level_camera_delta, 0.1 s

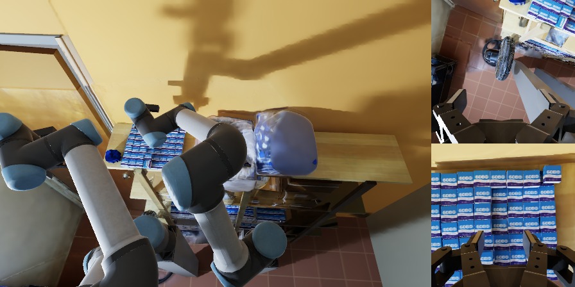R -295 985 641, 1 97 24, 99 1 -10, 48. L -517 772 341, 0 100 3, 96 0 28, 85. Camera 1126, 0 86 51, 100 0 0

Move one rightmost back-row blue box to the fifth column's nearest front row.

R511515519498529507501 L500500500500500500500
